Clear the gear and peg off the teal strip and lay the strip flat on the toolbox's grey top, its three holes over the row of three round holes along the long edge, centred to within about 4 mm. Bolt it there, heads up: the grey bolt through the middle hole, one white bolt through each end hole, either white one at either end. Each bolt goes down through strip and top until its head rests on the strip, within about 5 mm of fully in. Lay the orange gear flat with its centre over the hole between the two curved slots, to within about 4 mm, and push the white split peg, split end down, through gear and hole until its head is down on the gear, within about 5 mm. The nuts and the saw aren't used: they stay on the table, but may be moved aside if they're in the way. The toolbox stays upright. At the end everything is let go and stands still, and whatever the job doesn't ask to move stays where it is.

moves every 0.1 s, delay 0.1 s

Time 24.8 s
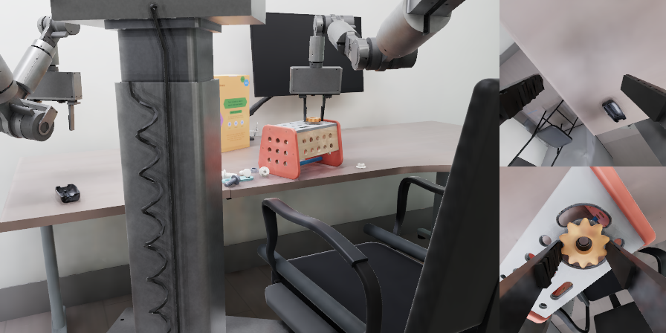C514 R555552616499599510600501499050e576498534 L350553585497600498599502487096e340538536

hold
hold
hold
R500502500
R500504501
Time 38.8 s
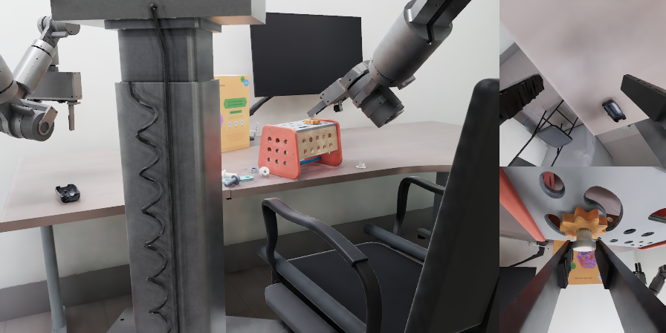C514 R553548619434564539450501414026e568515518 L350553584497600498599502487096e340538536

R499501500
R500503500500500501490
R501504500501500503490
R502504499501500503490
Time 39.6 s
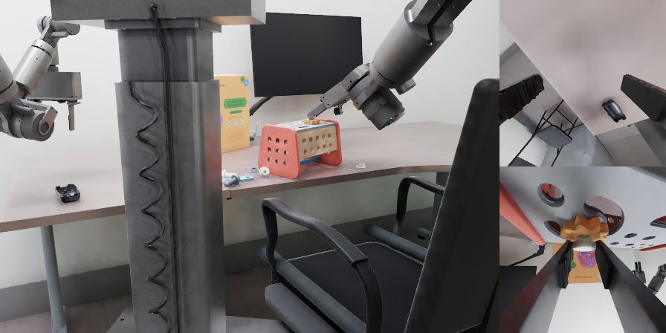C514 R553549619430559541449501414026e569516517 L350553584497600498599502487096e340538536

hold
hold
hold
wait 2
R500501500500500500527
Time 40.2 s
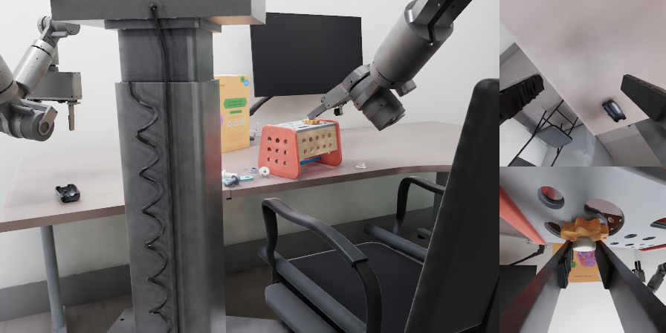C514 R554549619430559541449500414026e569516517 L350553584497600498599502487096e340538536

R500501500500500500527
R500500500500500500515
hold
hold
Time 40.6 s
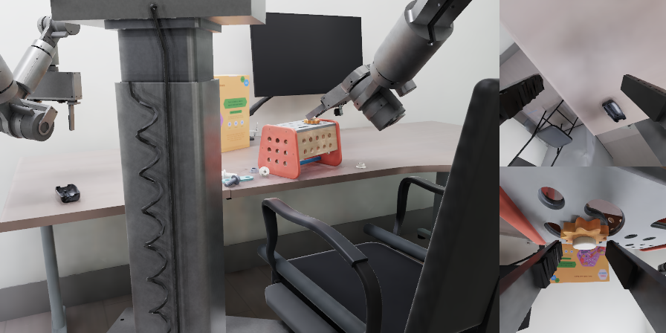C514 R554550619430559541449501414052e569516517 L350553584497600498599502487096e340538536

hold
R501495498
R502491497500500499500
R496486493499499497500
R490482488499499495500
R479484483499498491500
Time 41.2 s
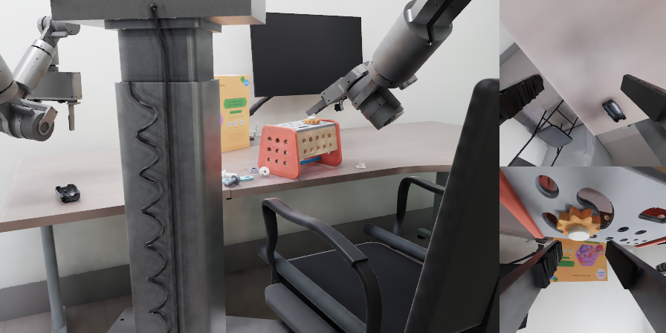C514 R552544616433562540450502413052e565516516 L350553584497600498599502487096e340538536

R469489479499497488500
R460493474499496486500
R454496471498495484500
R450499469496495483500
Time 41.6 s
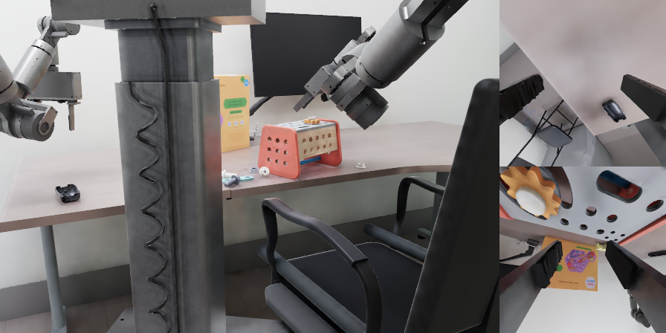C514 R537541605446576535457510410052e552516510 L350553584497600498599502487096e340538536

R448500468496494483500
R448507469496493483500
R449514469495494484500e482501486
R451523471493494485500e489502490
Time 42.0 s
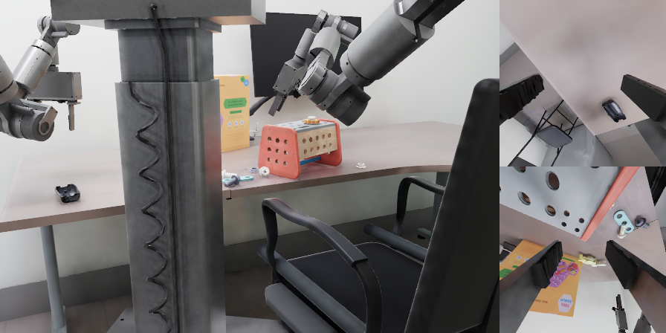C514 R515544591465590525467513406052e540515503 L350553584497600498599502487096e340538536

R456531473493493485500
R459537476492494487500
R461542477491495488500
R466542481492495490500e498493507
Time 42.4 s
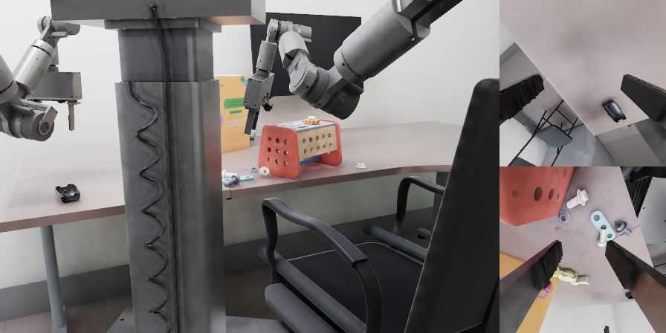C514 R497560580483598511478507403052e535513501 L350553584497600498599502487096e340538536

R470541484493495491500e502491512
R482537490495497493500
R486530492496498496500
R491521495498499498500
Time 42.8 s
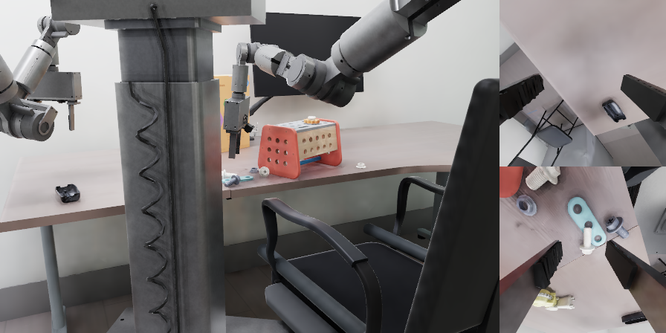C514 R488577575492600502484500401052e534510504 L350553584497600498599502487096e340538536

R496513498
R498507499
R500502500e504499505
Re504499505
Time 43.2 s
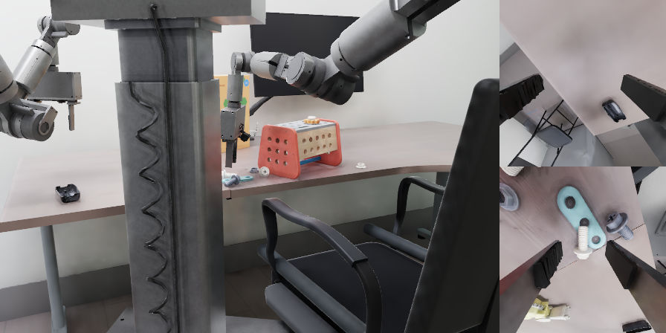C514 R486580574492600501484500401052e534509505 L350553584497600498599502487096e340538536

hold
hold
hold
hold
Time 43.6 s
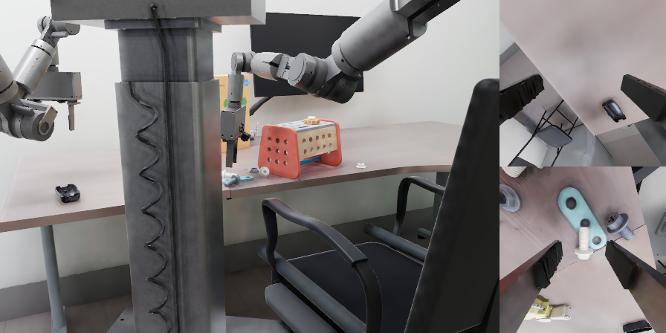C514 R487580575493600502484500401052e535509506 L350553584497600498599502487096e340538536

hold
R499504500500500499474
R499509500500500500474
R498514500500500501491
